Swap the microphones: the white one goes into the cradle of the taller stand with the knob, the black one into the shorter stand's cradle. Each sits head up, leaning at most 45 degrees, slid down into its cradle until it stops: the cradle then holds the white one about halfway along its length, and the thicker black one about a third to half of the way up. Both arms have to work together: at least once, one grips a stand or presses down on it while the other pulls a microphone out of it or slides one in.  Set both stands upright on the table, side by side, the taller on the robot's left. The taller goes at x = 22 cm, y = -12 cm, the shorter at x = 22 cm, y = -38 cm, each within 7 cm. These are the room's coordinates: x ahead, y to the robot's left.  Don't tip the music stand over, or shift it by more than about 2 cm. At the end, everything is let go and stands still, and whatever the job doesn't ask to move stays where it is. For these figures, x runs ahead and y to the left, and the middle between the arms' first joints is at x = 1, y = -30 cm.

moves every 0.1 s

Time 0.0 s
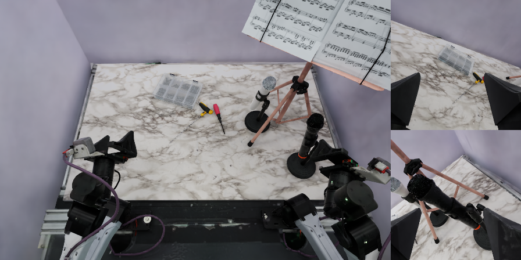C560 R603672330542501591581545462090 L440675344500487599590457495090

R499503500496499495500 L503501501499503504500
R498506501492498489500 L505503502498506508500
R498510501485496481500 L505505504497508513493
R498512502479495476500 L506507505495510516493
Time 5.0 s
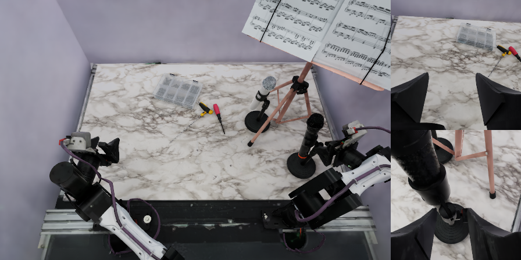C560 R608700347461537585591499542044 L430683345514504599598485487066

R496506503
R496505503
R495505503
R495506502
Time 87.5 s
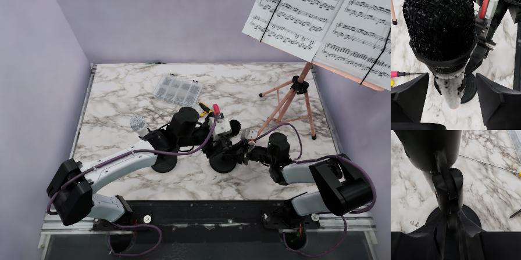C560 R526722351406515531531497595025 L526692347590534526523512403066

R497475508512498505519 L505478503504501493500
R498477506509497504500 L502479502504501494500
R505483501505496501500 L491478498502502495500
R510488495501495499500 L482478494501502497500
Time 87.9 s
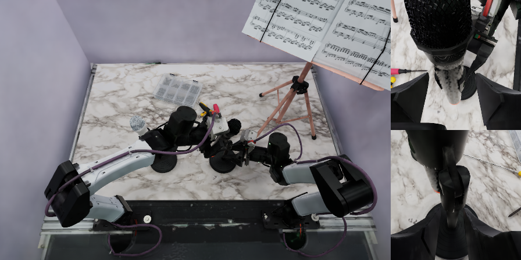C560 R527723350406517530530496595035 L523692347590536526523511403066

R517485493499495498506 L474468490501502496500
R521484491498496496506 L470459488502502495500
R522480490498495496513 L475454489504502493500
R520475491499495496510 L482452492506502492500
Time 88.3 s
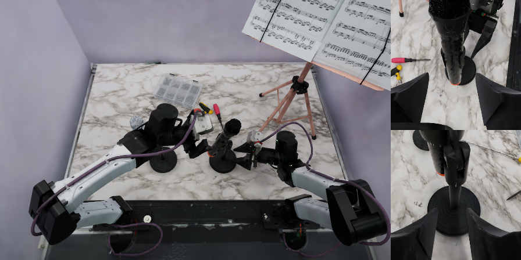C560 R534723347408524530530497595042 L513685344590536527524511404066

R519471492500495496517 L495459496506502492500
R519470491500495496511 L504465500506502492500
R517467494502496497514 L509470502505502492500
R514464497503497498507 L510472504505502492500
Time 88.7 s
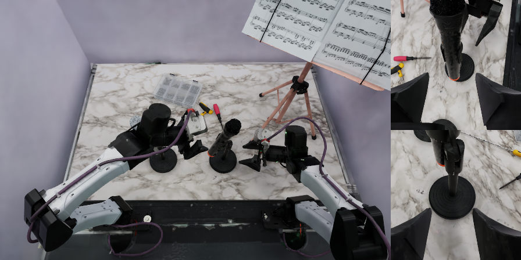C560 R542717346410532529529495596062 L509682342590535526524511404066

R508465501505497500505 L510471504506501492500
R504465504507497502500 L510471505506501492500
R500470505507497504500 L510471505506501492500
R498473506507498505500 L510470505506501492500
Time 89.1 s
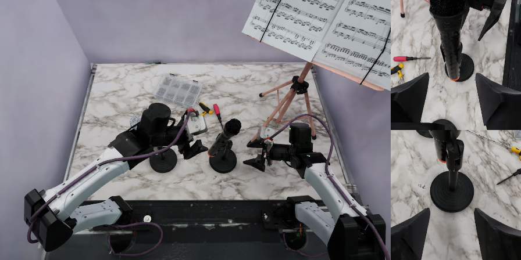C560 R544715344411536528528495596064 L509681342590534526524512404066

R497473507507498505500 L510473505506501492500
R496473508508498506500 L509479504505501493500
R496473509508498506500 L507487503503501495500
R496472510508498506500 L505494502501501497500
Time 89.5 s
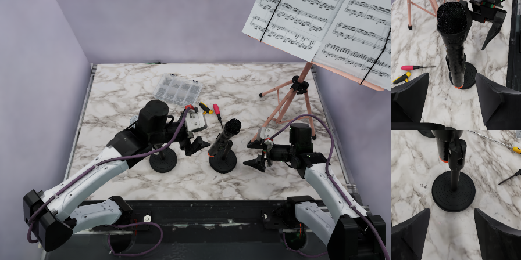C560 R544714344411535528528494596064 L511675343592528527523515404066

R497474510508498505500 L504497501
R497480508506499504500 L502500501
R498489504503500503500
R499497501
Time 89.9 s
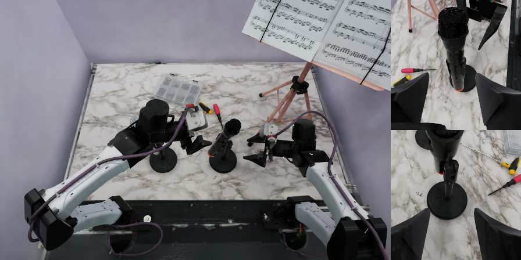C560 R543707346409529529527488596064 L511674343593527526523515404066

hold
R500504499
R501505499
R501505499
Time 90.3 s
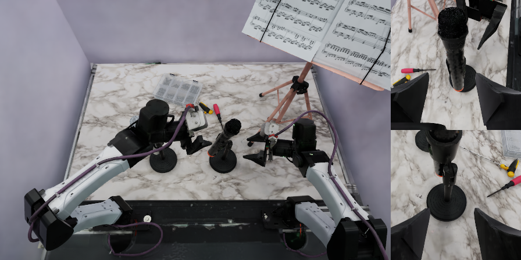C560 R543707347409528529527489596064 L511674343593527526523515404066

R501505499
R501505499
R501505499
R501505499
R501505499
R501504499
R501503500
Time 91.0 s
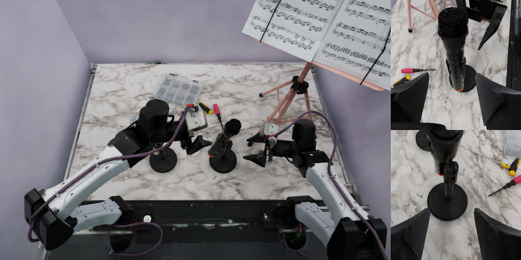C560 R543707346409529529527489596064 L511674343593527526523515404066

hold
hold
hold
hold
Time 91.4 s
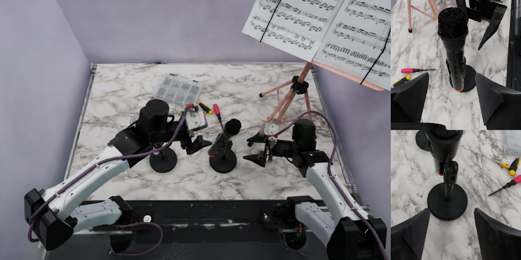C560 R543707346409529529527490596064 L511674343593527526523515404066

hold
hold
hold
hold
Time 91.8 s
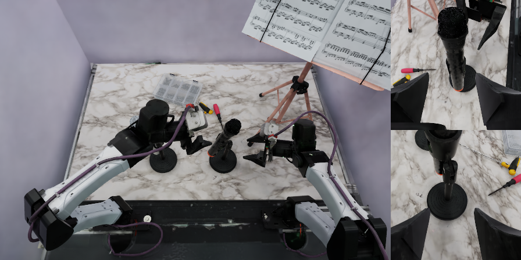C560 R543708347409529529527490596064 L511674343593527526523515404066

hold
hold
hold
hold
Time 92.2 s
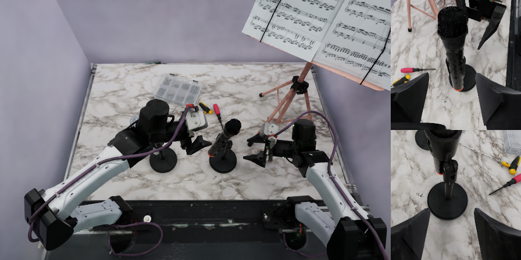C560 R543708347409529529527490596064 L511675343593527526523515404066

done
